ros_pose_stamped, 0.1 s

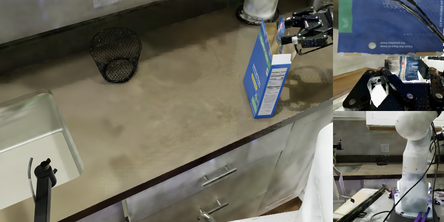R 475 -75 273, 19 94 -29, -98 20 -1, 61. Camera -243 352 824, 66 -11 -74, -16 -99 0
pose: {position: {x: 0.4752, y: -0.0747, z: 0.2725}, orientation: {x: -0.510, y: 0.619, z: 0.377, w: 0.463}}
gripper: {position: 0.0612}

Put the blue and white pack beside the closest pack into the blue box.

pose: {position: {x: 0.4745, y: -0.0742, z: 0.2736}, orientation: {x: -0.511, y: 0.619, z: 0.380, w: 0.461}}
gripper: {position: 0.0215}
